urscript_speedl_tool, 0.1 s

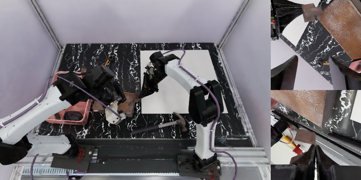R 19 727 395, -59 79 -14, 80 58 -13, 2. L -85 607 338, 50 84 21, -74 55 -39, 52. Camera 852, -1 86 51, 100 1 0

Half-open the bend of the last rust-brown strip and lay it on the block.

speedl(in_tool([-0.032, 0.006, -0.004, 0.15, -0.12, 0.68]), a=5) # right
rq_move(255) # right
speedl(in_tool([0.000, -0.008, -0.010, 0.00, 0.00, 0.00]), a=5) # left
rq_move(100) # left
